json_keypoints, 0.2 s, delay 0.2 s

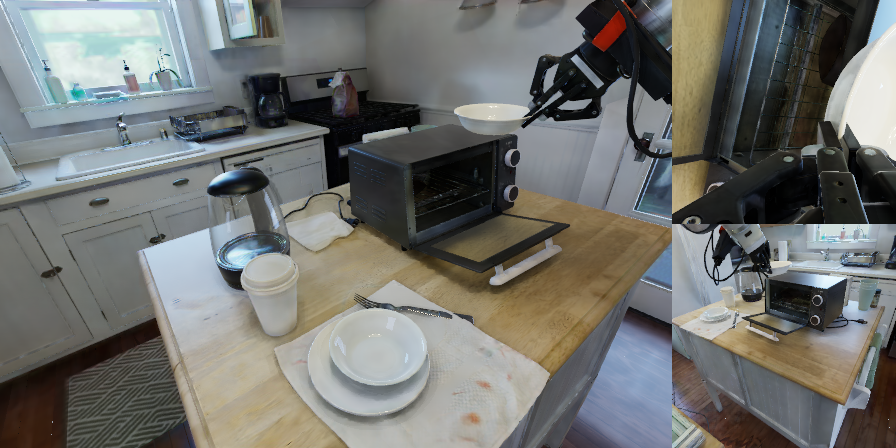R 551 -160 284, 67 8 -74, 73 13 67, 5. Camera 298 463 407, 71 -53 -46, -63 -78 -7
{"arm": {"points": [470.7, -169.5, 372.0, 541.9, -161.5, 274.9, 560.4, -158.2, 292.1]}}

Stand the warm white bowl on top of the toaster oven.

{"arm": {"points": [597.7, -172.6, 360.4, 666.3, -156.8, 262.7, 681.1, -153.5, 275.7]}}
